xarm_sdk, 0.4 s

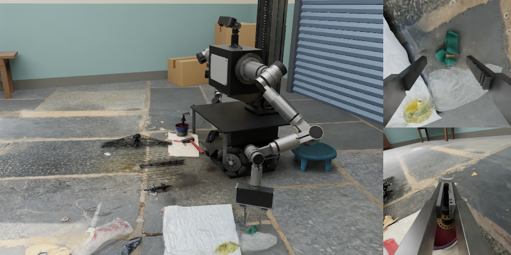R 82 -611 164, 64 -70 -31, -76 -64 -12, 7. L 191 613 48, 0 0 -100, -80 60 0, 59. Camera 862 1675 937, -32 -88 -34, -94 34 0
right.set_servo_cartesian([81.8, -611.4, 164.0, -158.6, -70.5, -70.4])
right.set_gripper_position(65)
left.set_servo_cartesian([191.5, 612.8, 48.4, -179.8, 0.1, -127.0])
left.set_gripper_position(541)

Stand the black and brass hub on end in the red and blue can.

right.set_servo_cartesian([78.9, -615.3, 156.7, -159.9, -69.1, -69.3])
right.set_gripper_position(181)
left.set_servo_cartesian([186.9, 612.5, 12.7, -180.1, -0.2, -125.9])
left.set_gripper_position(533)
